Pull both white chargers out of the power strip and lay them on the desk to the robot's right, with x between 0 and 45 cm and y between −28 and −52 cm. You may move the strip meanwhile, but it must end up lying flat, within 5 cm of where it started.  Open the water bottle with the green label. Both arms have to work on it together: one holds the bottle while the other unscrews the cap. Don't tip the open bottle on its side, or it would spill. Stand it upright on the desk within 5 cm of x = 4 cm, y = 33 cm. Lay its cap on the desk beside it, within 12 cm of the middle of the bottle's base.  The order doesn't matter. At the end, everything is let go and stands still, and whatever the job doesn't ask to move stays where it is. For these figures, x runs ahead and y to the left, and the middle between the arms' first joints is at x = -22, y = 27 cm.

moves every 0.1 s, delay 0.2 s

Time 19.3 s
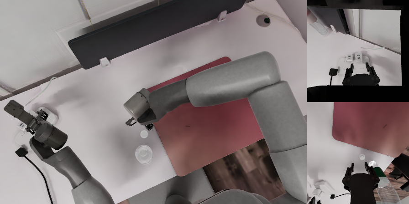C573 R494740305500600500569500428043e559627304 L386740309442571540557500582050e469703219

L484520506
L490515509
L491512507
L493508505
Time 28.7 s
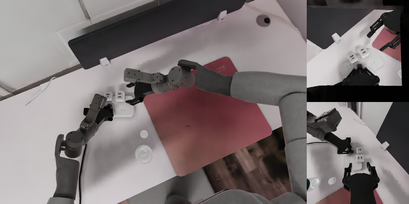C573 R477740334425566501502500600059e592657305 L459753325534562571590501457000e435690201

R484522503501499499500 L500502499
R488517502 L500502499
R490514501
R494510501
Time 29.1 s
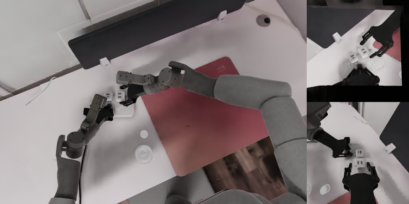C573 R470748335426567499499500600059e581662304 L459753326532562572591501458000e435691201

R497507500
R500504501500500500460
R500503501500500500460
R501502501500500500460
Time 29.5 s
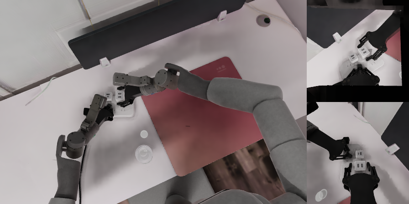C573 R467751335426567499499500600054e577664303 L459753326532562572591500459000e435691201

R501502500500500499460
R501502499500500499460
R501502499500500499460
R501499500
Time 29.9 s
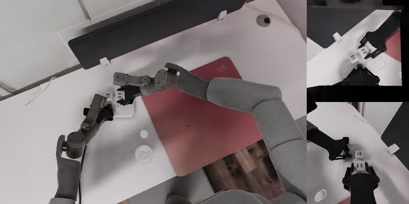C573 R467751336425567499499500600043e577665302 L459753326532562572591500459000e435691201

R501497500
R501493499
R500488500
R498480500 L498501499
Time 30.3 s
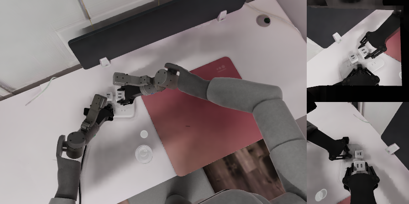C573 R468751335426568499499500600043e577664303 L459753326532561572591500459000e435691201

R497474501 L497502499
R495473501e510494503 L496504499
R494476501e508496502 L495505498
R499490501 L498501500
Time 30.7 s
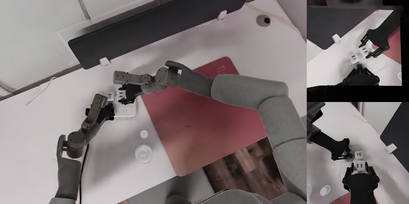C573 R468745335427568499499500600043e580661304 L460753326533561572591500458000e435691201

R500497501 L498501500
R500498502 L498501500
R500498502 L498501500
R500498502 L498501500
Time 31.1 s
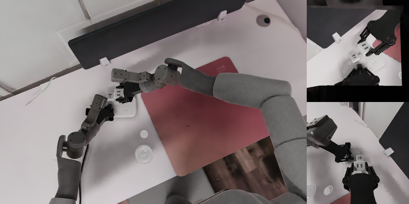C573 R467741335426567499498500600043e582661305 L460753326533561572591500459000e435691201

R500498503 L498501500
R500499502 L498501500
L498501500
L498501500
L498501500
L498501500
L498501500
L498501500
R506499503 L498501500
R512498505 L498501500
R528497510500502501490 L498501500
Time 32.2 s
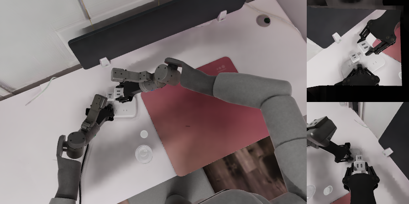C573 R468741335426567499499500600043e583660305 L460753326533561572591500459000e435691201

R540496513500504501490 L498501500
R554499521500512500490 L498501500
R560499523500519500490 L498501500
R566502524499522499490e558504483 L498501500
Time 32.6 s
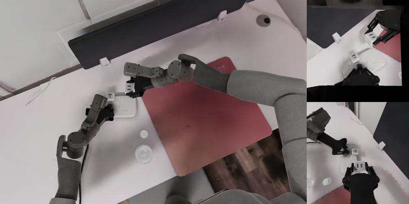C573 R483739343426566507508499600043e596659304 L460753326533561572591500459000e435691201

R566502523499523500490e554506478 L498501500
R566502524499524501490 L498501500
R566503523499524500490 L498501500
R566503524499523500490 L498501500
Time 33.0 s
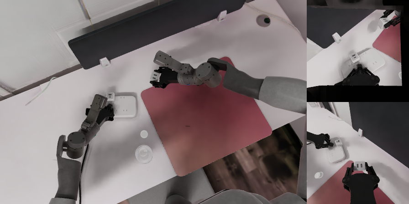C573 R507739353431567529538499593043e615658299 L460753326533561572591500459000e435691201

R566503523499522500490 L498501500
R567506523500520500490e528498478 L498501500
R567507521500518500490e524499479 L498501500
R569510520499518500490 L498501500
